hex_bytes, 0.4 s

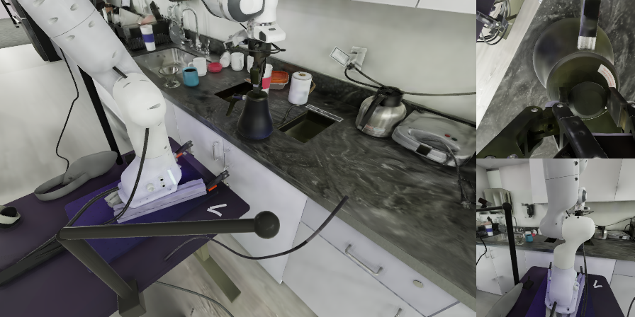R 71 360 795, 0 100 -1, 30 0 95, 43. Camera 549, 0 67 75, 100 0 0

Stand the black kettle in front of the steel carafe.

89E80C65F7E57EB8165CF
